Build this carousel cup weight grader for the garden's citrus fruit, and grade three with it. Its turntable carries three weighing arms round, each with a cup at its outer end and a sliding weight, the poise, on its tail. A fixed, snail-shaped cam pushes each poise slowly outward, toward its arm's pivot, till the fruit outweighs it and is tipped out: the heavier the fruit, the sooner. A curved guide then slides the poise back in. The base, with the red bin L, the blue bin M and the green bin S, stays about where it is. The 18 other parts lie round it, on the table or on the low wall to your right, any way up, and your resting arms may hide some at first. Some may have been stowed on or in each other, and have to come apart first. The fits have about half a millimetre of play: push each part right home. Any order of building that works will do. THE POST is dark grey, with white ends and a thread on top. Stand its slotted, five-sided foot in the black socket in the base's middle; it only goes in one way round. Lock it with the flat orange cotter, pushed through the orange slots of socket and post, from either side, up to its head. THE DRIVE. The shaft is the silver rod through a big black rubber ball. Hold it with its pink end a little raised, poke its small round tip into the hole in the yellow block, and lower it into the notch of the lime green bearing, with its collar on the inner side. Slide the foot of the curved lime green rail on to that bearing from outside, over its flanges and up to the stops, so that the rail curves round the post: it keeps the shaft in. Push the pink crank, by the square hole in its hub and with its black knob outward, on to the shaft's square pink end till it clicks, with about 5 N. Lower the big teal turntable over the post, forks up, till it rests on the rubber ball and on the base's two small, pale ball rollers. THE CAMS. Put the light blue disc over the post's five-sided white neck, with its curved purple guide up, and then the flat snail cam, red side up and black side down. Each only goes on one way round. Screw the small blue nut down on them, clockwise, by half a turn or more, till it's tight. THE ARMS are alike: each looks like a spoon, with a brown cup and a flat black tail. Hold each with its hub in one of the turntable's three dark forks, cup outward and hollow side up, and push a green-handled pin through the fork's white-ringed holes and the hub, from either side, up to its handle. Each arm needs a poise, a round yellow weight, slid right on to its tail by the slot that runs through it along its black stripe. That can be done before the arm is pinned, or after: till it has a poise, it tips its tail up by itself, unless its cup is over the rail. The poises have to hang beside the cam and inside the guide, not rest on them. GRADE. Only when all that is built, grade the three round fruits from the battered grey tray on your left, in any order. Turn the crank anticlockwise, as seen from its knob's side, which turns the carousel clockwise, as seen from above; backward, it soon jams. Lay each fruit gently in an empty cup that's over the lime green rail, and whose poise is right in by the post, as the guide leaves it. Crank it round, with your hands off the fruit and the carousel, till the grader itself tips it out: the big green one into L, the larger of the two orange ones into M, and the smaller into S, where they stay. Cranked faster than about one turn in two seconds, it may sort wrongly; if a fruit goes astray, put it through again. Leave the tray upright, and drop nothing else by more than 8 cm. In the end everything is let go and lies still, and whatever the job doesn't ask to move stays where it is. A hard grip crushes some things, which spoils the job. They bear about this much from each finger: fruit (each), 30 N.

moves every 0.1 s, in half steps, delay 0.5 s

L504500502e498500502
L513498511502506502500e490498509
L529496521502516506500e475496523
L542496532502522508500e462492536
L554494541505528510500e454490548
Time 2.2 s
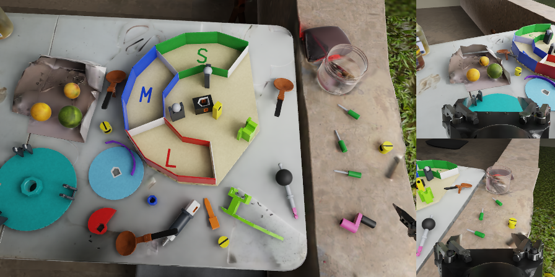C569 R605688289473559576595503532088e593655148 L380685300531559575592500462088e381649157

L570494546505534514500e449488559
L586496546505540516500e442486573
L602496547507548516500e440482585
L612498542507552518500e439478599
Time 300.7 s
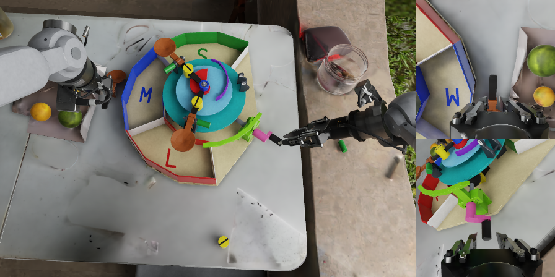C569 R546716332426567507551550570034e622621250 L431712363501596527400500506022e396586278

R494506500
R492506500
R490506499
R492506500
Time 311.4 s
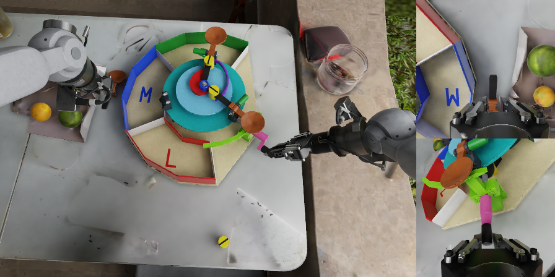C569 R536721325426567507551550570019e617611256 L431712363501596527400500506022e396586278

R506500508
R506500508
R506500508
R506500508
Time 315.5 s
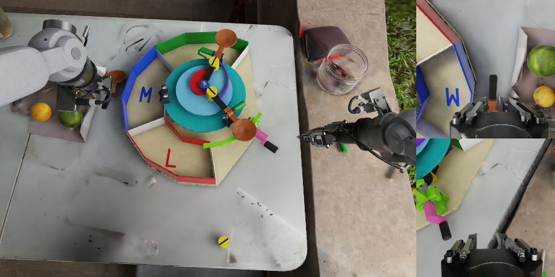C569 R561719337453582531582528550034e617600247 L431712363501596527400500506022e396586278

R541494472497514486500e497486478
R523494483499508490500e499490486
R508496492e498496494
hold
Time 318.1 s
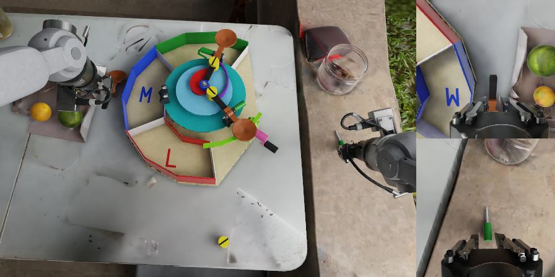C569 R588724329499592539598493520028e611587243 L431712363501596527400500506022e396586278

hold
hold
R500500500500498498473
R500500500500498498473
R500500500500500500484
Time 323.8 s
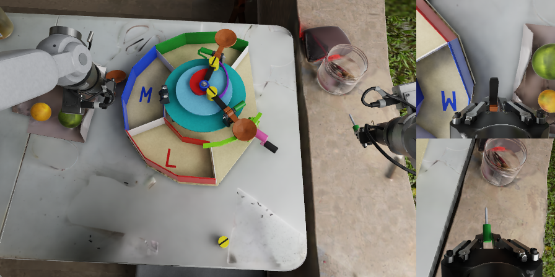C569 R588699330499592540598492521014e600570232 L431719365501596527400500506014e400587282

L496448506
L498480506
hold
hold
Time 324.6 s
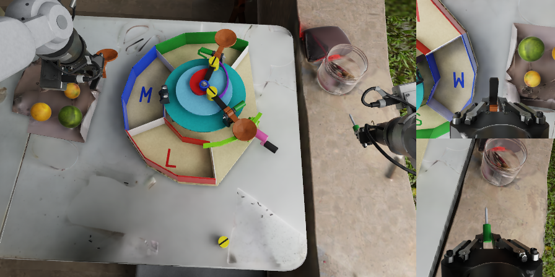C569 R588699330499592540598492521014e600570232 L431693365501596527400500506014e403574272

L524486531508484490490e508498504
L530478542513480489490e512498507
L532472550515476487490e514498507
L533468552515472487490e516498509
L531466554515466485490e520498509
L532466550513462483490e521498511
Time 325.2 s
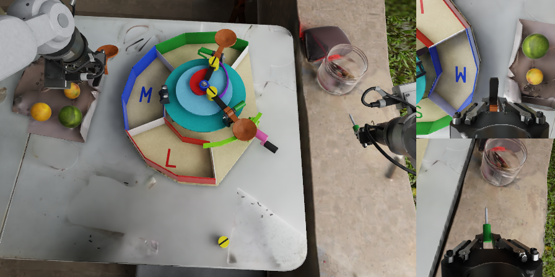C569 R588699330499592540598492521014e600570232 L433692368503595530400503500014e404574272

L526468545511458483490e521498511
L526470539509456482490e523498511
L523476527505452480490e523498511
L523480515499450480490e523498511
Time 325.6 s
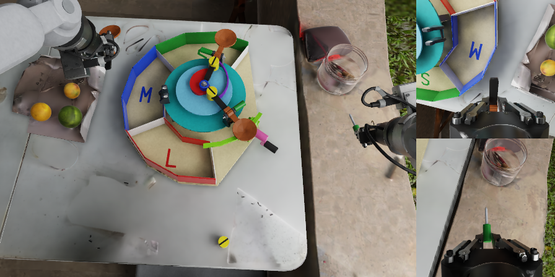C569 R588699330499592540598492521014e600570232 L439687378505591541403514481014e407574274

L522488503495450480490e525500511
L528492491491450480490e525500511
L531500476487450479490e525500511
L542504464483450479490e526500509
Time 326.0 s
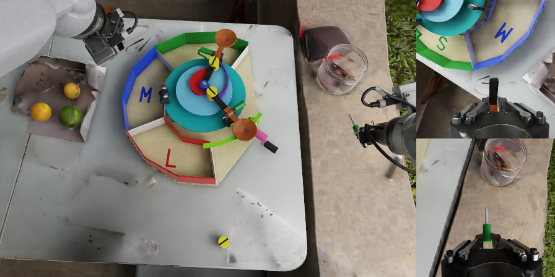C569 R588699330499592540598492521014e600570232 L444681386502588548417528451014e411573276

L546508454479452479490e526502509
L555508449477456479490e524502509
L559506443475460481490e522502509
L563504439475466481490e520502507
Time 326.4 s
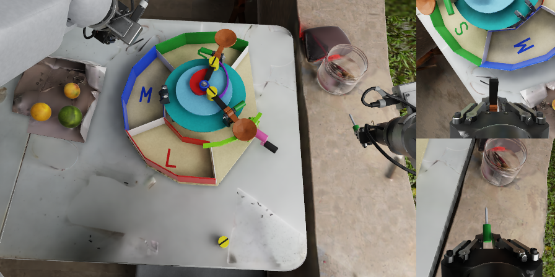C569 R588699330499592540598492521014e600570232 L448679385497590543447535423014e416573278

L565500441477470483490e518500505
L559498445477474485490e518502507
L558496453479478485490e516502507
L546496462483482489490e512502505
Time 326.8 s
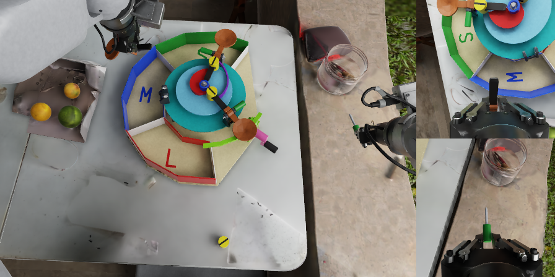C569 R588699330499592540598492521014e600570232 L458680374499596527484526405014e421573279

L535496472486490491490e508502504
L523496483492494494490e504502502
L508498494e502500500
L504500500
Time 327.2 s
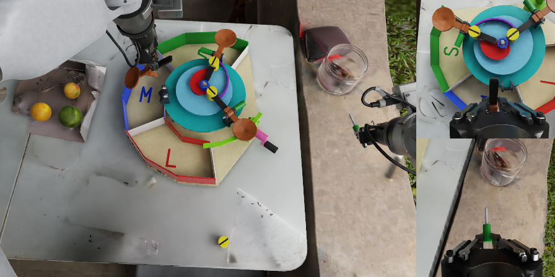C569 R588699330499592540598492521014e600570232 L470681362508599510508509401014e425573280

hold
hold
hold
L504514500e498506506
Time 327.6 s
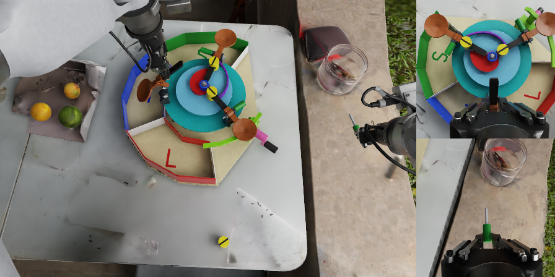C569 R588699330499592540598492521014e600570232 L476680357512599502516500401014e426573281

L508542500e493520518
L510552495e491526522
L506532492e493516514
L504506496
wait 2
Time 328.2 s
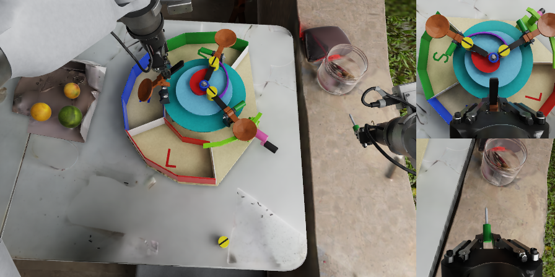C569 R588699330499592540598492521014e600570232 L477682358512599503516501401014e426573282

hold
L500502502
L498506502
L498506502
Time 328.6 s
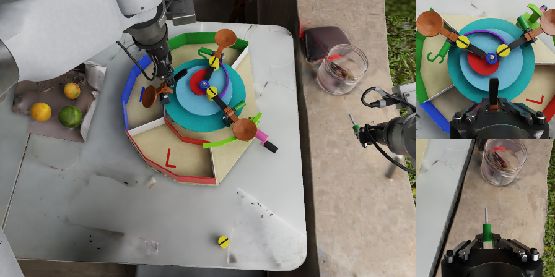C569 R588699330499592540598492521013e600570232 L478687357513599502516500401014e425576284

hold
L500506500
L500510500
L500510498e510494497
L500510498e512492497
L496512500
L498510500
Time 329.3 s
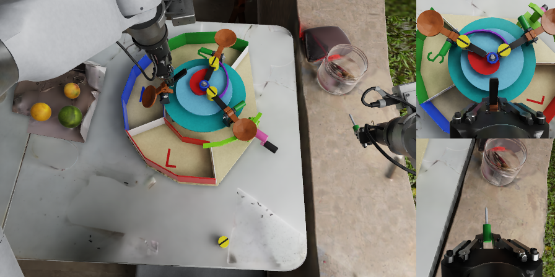C569 R588699330499592540598492521013e600570232 L478688357513599502516500401014e425577284

L500512496
L500514496
L500512496
L500512498
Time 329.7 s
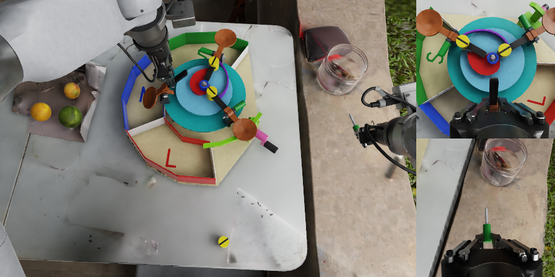C569 R588699330499592540598492521013e600570232 L478689357513599502516500401014e427576284

L500514498
L498510498
L498506498e508494496
Le508494496
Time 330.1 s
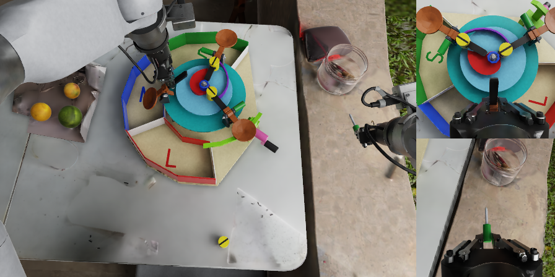C569 R588699330499592540598492521013e600570232 L478691357513599502516500401014e427577285

hold
hold
hold
R488502503500500502490e504504504
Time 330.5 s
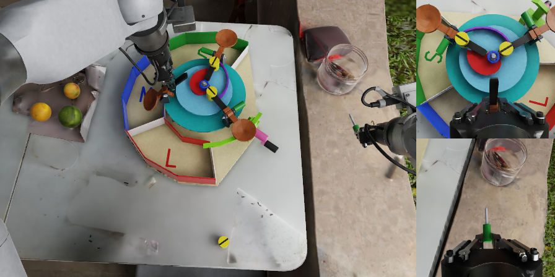C569 R588699330499592540598492521013e600570232 L478693357513599502516500401014e427577285

R449506509499496510490e511514511
R401512513499492518490e525528519
R361510511499490526490e535542526
R335502508498488534490e541554528
R326486503498488538490e543562526
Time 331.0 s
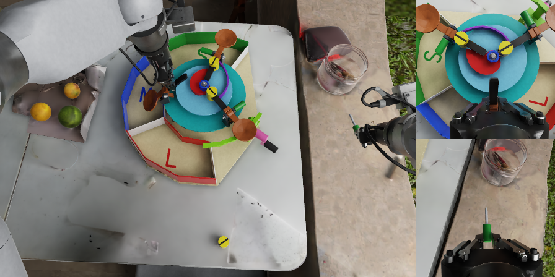C569 R588699330499592540598492521013e600570232 L478693357513599502516500401014e428577285

R330472495498490538490e541566524
R344458490498490536490e539566518
R369450485498492532490e535562512
R396448489499494528490e528554505
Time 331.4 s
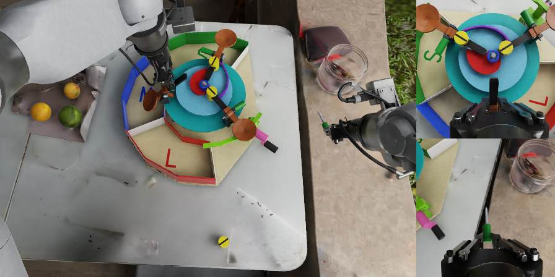C569 R570700332487591539597503525013e605576235 L477693357513599502516500401014e428577285

R426454488499494522490e522542503
R460472494499498514490e514526499
R484488497e506510498
R498498500
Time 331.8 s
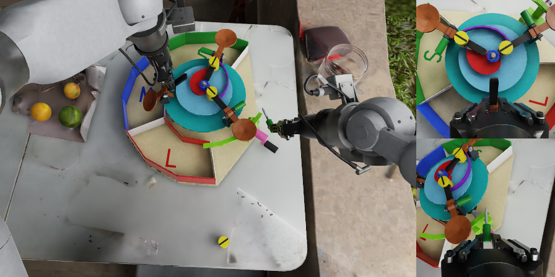C569 R535695332460584536590530531013e613588240 L478693357513599502516500401014e428577285

hold
hold
hold
R496500502e500502504
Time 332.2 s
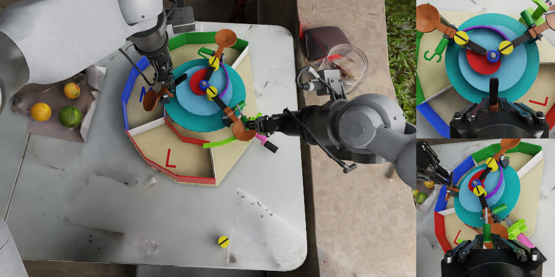C569 R519686329446577533583544534013e618597241 L478693357513599502516500401014e428577285

R480506505500500504490e499508516
R457512510499502512490e496516532
R437518511497502518490e494526546
R421522512497502522490e491536558
R411522514495504526490e491548564
R407524509492508530490e491560564
